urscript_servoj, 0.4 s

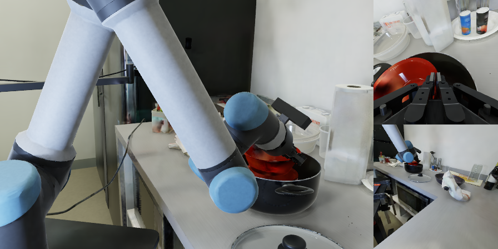R joints -241 -65 126 -198 -55 -5, 527 -378 143, 79 -25 -56, -48 -82 -31, 3. Camera -318 -477 455, 87 41 -27, 43 -90 0
servoj([-4.2010, -1.1348, 2.1969, -3.4610, -0.9630, -0.0949])
rq_move(246)

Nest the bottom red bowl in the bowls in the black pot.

servoj([-4.1701, -1.0534, 2.2016, -3.5714, -1.0250, -0.1133])
rq_move(254)
